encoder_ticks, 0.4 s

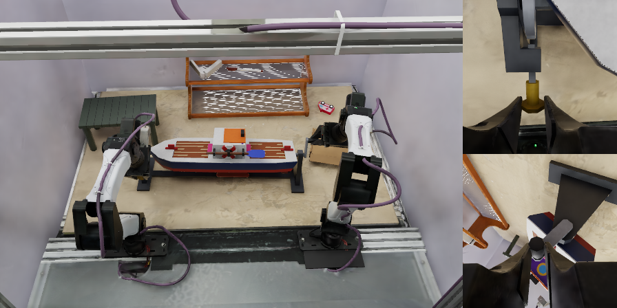R joints -15 69 59 -55 -20 79, 282 -285 176, 46 22 -86, -89 5 -46, 17. L joints -4 51 45 -54 -1 -2, 196 293 126, 49 -2 -87, -5 -100 0, 26. Camera -638 29 1172, 66 -2 -75, -4 -100 0
1880,2839,2723,1418,1821,2952,17,2001,2625,2556,1434,2040,2027,26

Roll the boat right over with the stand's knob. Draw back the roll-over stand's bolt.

1885,2879,2740,1436,1825,2961,0,2005,2626,2551,1377,2044,2029,0
